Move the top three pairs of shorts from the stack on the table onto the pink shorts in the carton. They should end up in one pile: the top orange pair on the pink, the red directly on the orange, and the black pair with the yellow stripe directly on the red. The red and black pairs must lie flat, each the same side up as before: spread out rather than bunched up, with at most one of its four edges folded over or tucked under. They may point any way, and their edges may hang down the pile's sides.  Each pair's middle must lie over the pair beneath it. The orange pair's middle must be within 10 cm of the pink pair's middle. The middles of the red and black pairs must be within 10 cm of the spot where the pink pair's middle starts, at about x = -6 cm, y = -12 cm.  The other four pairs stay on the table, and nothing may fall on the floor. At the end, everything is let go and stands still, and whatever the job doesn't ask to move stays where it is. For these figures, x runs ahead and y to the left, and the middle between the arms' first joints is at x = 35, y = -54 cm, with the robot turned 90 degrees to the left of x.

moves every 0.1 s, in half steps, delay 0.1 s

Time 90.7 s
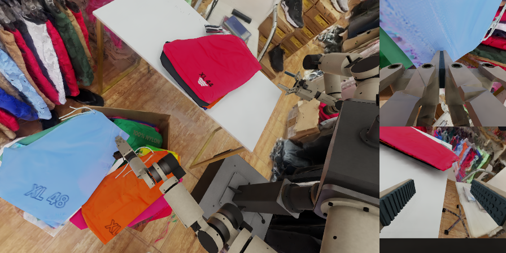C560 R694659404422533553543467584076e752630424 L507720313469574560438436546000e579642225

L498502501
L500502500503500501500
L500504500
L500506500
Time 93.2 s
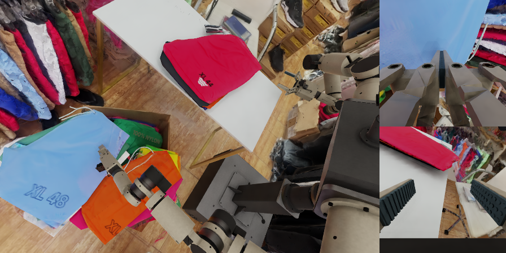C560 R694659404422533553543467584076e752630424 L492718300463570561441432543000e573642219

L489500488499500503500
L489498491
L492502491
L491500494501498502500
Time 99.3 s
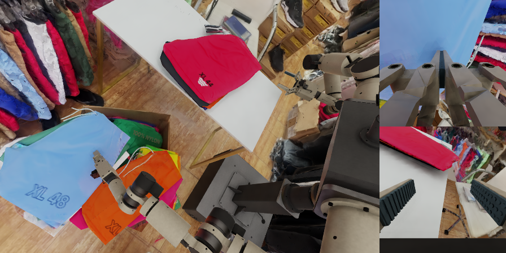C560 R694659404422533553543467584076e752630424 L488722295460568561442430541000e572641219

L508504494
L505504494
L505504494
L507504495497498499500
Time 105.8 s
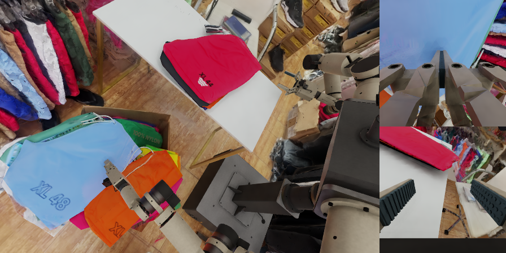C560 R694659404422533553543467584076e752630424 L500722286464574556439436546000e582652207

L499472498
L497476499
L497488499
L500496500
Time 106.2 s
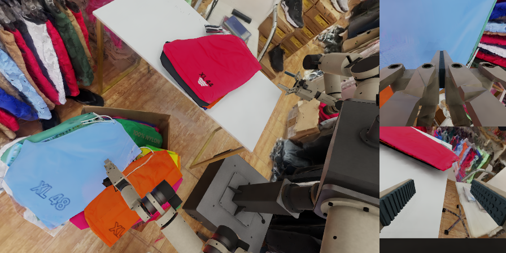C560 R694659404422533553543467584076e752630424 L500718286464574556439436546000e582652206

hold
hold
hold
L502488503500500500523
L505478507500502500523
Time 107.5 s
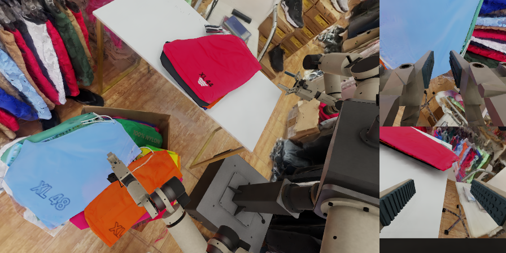C560 R694659404422533553543467584076e752630424 L503707289464575556439436546023e583653206

hold
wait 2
L503496508e501498504
L511488529499510503500e497496514
L521478558500522507500e492490527
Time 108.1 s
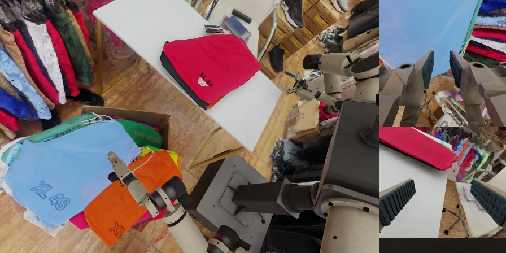C560 R694659404422533553543467584076e752630424 L504706291465574557440436547023e583652207

L531464583501530512500e490484538
L541452601500536514500e489478547
L553442614498544518500e487470555
L561432623499550523500e486464561
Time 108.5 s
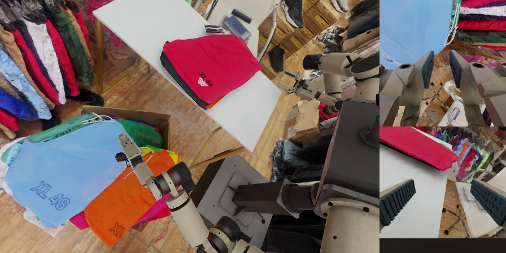C560 R694659404422533553543467584076e752630424 L512698310473572564460431560023e581648216

L569424627501552526500e490460563
L576420623503554529500e493456563
L583416615503554532500e495452562
L584414607501552533500e496448561
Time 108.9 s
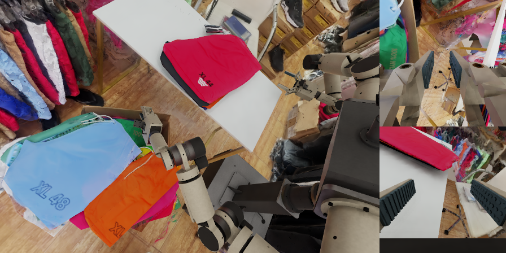C560 R694659404422533553543467584076e752630424 L526684333485568572496427568023e579641228

L583418595501552533500e499446559
L581424582503548532500e503448554
L575430570502542530500e505454545
L566442556502538528500e505458538
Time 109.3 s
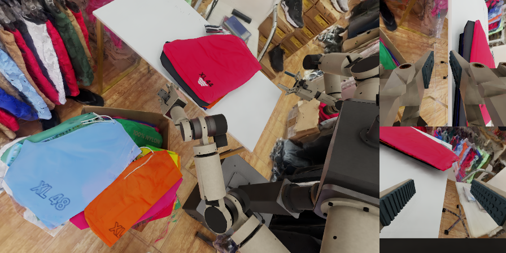C560 R694659404422533553543467584076e752630424 L546665356499565576544432559023e579629241

L554452543502530523500e506466530
L539466529501520516500e505476521
L523480516502512510500e502486510
L506492505501504504500e501496504
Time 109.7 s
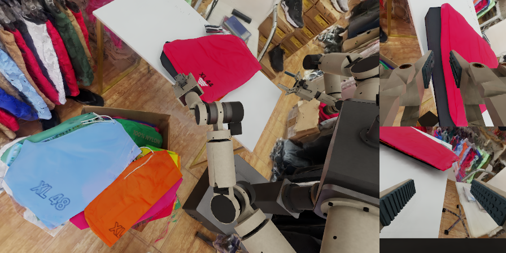C560 R694659404422533553543467584076e752630424 L556656364504564577564439547023e580622246

hold
hold
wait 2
L505506511e506494508
L516522530e518484522
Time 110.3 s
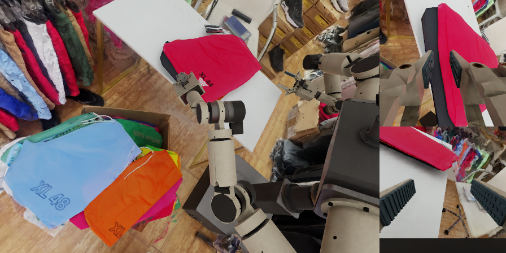C560 R694659404422533553543467584076e752630424 L557656365504564577565440546023e581621247

L526534541e529478531
L523528530e524482524
L511512512e510492510
hold
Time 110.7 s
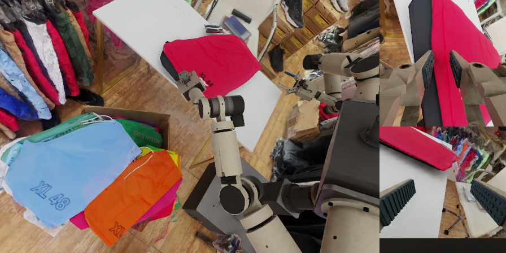C560 R694659404422533553543467584076e752630424 L561662371504564577565440546023e585618252

hold
hold
hold
L500500500500500500478
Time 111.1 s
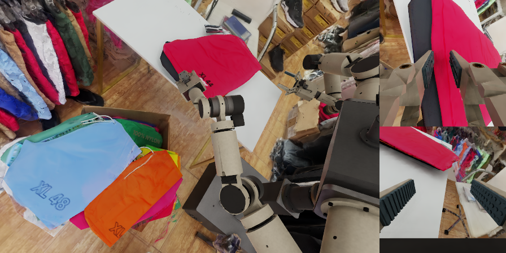C560 R694659404422533553543467584076e752630424 L561662371504564577565440546023e585618252

L500500500500500500478
L500500500500500500488
L500500500500500500493
L500500500500500500493
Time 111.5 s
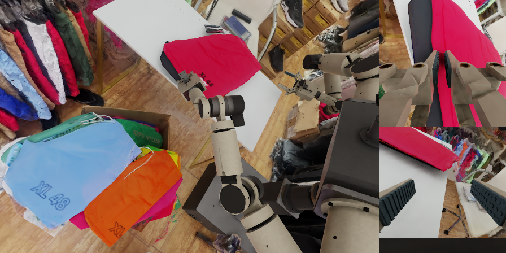C560 R694659404422533553543467584076e752630424 L561662371504564577565440546008e585618252

L500500500500500500493
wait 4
L497498492e497504495
L491494477499502498493e487520482
L479490456e480532468
L470488443e478544457
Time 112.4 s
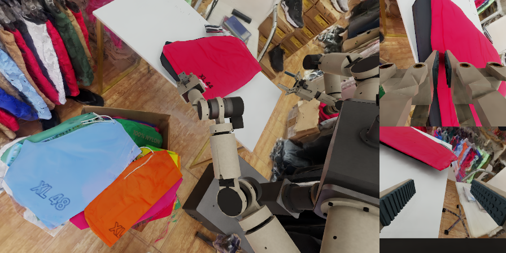C560 R694659404422533553543467584076e752630424 L559660367505564577565440546008e583621249

L466492441e481542459
L476494458501498502493e489530471
L489498484e495514486
L498502497
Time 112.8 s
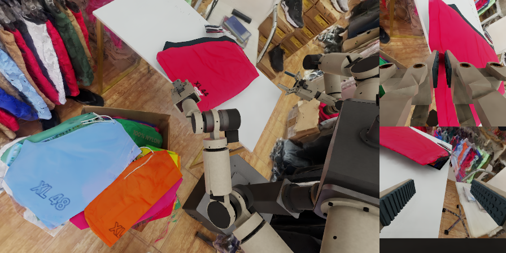C560 R694659404422533553543467584076e752630424 L554658358505564577565440546008e580627243

hold
hold
hold
L500500500500500500538
L500500500500500500538
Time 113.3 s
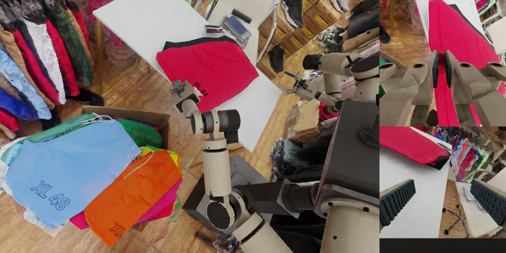C560 R694659404422533553543467584076e752630424 L554659357504564577565440546011e580628242

L500500500500500500531
L500500500500500500512
hold
hold
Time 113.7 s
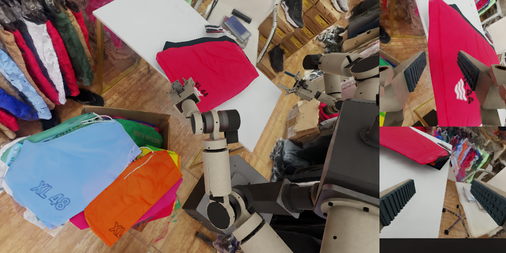C560 R694659404422533553543467584076e752630424 L554659357504564577565440546045e580628242

hold
hold
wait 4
L500506500501502494500e499500498
L498522501506504484500e494500499
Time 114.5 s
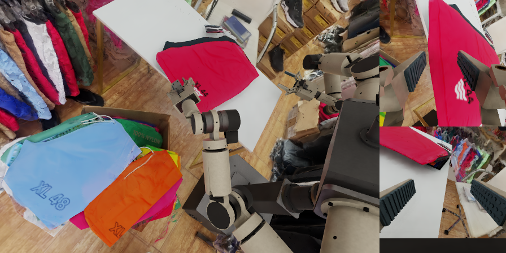C560 R694659404422533553543467584076e752630424 L554659357505564577565439546045e580628242

L499532503512506472500e493500497
L505534504518504466500e492498498
L511524509521502464500e492500498
L511518509520500469500e493496500
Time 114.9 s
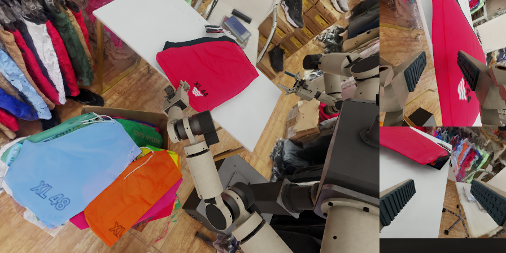C560 R694659404422533553543467584076e752630424 L555665358521552583552422536045e578627242

L508506509513498481500e496498501
L501502502504498492500e498498501
hold
hold
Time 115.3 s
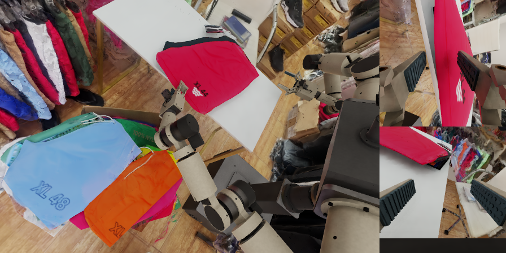C560 R694659404422533553543467584076e752630424 L556667360526543587542414530045e577627242

hold
hold
L500500500500500500460
L500500500500500500460
L500500500500500500467
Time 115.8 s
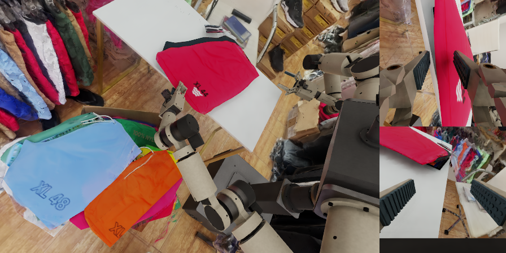C560 R694659404422533553543467584076e752630424 L556667360526543587541414530025e577627242

L500500500501502502486
L500500500501502502487
L500500500500500500487
hold
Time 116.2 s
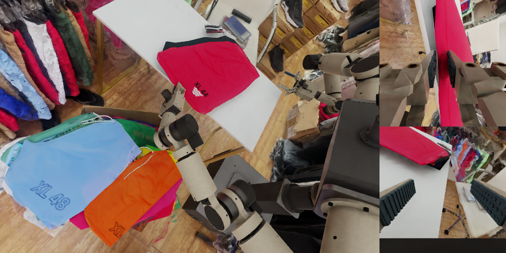C560 R694659404422533553543467584076e752630424 L556666360526542587542414530014e577627242

hold
hold
hold
hold
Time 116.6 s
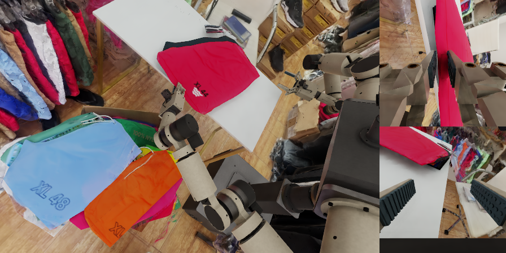C560 R694659404422533553543467584076e752630424 L556667360526542587541414530014e577627242

L506498498504500492490e502508496
L521486492516498474490e505526482
L527468483528496456490e509546467
L512456472536492450490e513552462
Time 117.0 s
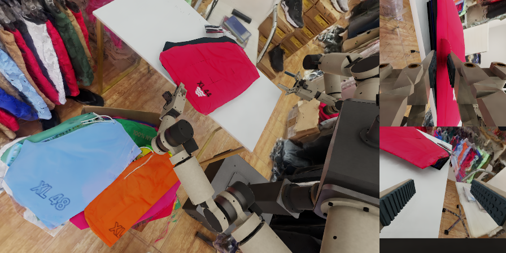C560 R694659404422533553543467584076e752630424 L559664359530531590529407522013e578631240

L492450467535488456490e515550463
L485468474523490470490e512532475
L490488490508496487490e503512491
hold
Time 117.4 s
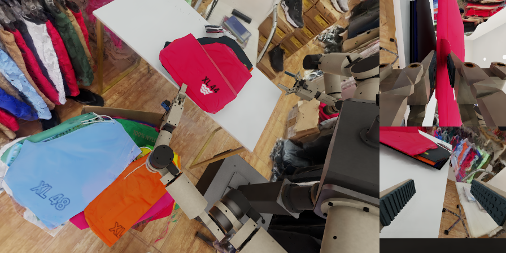C560 R694659404422533553543467584076e752630424 L559656353529503596503400503013e580639234

hold
hold
hold
hold
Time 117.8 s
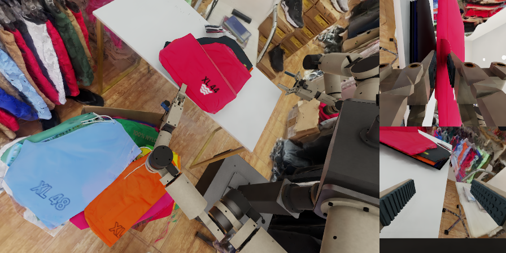C560 R694659404422533553543467584076e752630424 L558656353529503596503400503013e580639234

hold
hold
L496488498501500502490e498498501
L484452494503504505490e488488504
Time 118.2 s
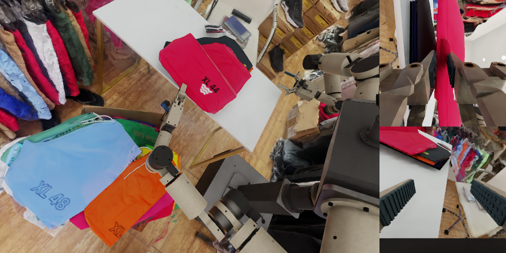C560 R694659404422533553543467584076e752630424 L558655353529503596503400502013e579638234

L470410489501508509490e471470508
L456372479499510513490e459456511
L448354468497510517490e453444513
L442342455493506517490e448434512
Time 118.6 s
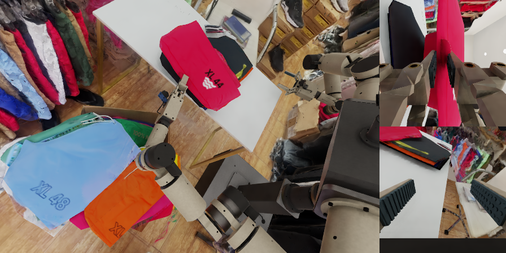C560 R694659404422533553543467584076e752630424 L551634349535506593510401502013e573632235

L437340441488500518490e450428508
L436348432488492518490e453426506
L437358427486486515490e459428504
L441372426485482510490e465430502
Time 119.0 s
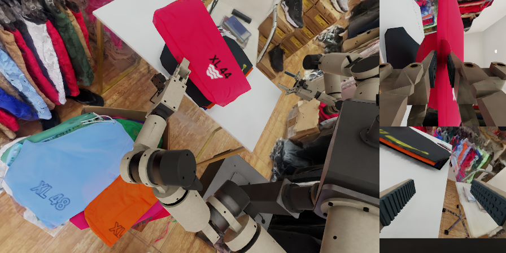C560 R694659404422533553543467584076e752630424 L538602336532519593522403513013e563617237

L450392432490480507490e473440499
L464420445495482503490e482458498
L479452466497488502490e492476498
L492482489e497490499
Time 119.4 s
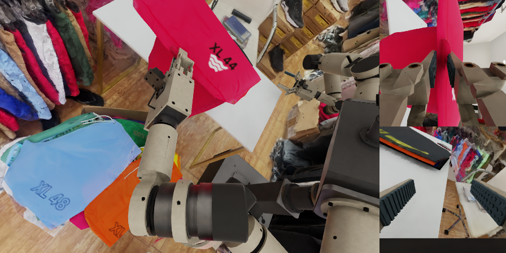C560 R694659404422533553543467584076e752630424 L529582323519527594523405523013e558606237

hold
hold
hold
hold
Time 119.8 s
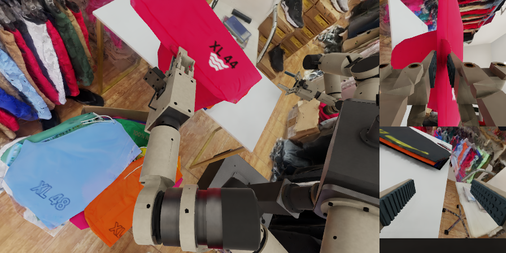C560 R694659404422533553543467584076e752630424 L528580322517527595523406523013e558604237

hold
hold
hold
hold
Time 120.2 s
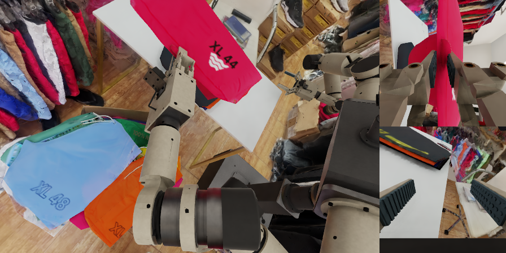C560 R694659404422533553543467584076e752630424 L528580322517527595523406523013e558604237

hold
hold
hold
hold
